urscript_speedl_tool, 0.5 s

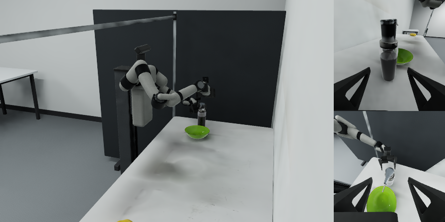R 262 608 1978, -1 53 85, 100 0 2, 89. L 252 787 2117, 10 10 -99, -99 0 -10, 89. Base. Camera 898, 0 34 94, 100 0 0

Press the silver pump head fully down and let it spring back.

halt
